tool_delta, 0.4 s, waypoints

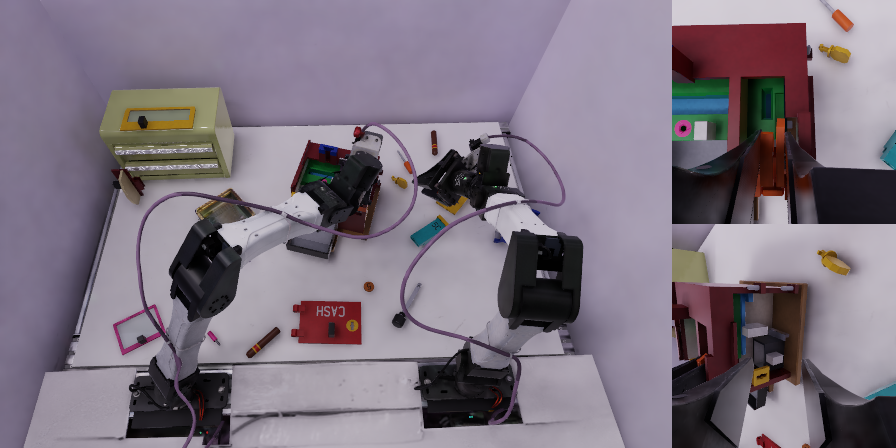R 220 817 598, -49 53 69, 65 75 -11, 41. L 64 799 584, 24 52 82, 96 1 -28, 19. Camera 958, 1 86 51, 100 -1 0

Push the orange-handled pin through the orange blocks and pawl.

R550544566495515431499 L500499502501500500481
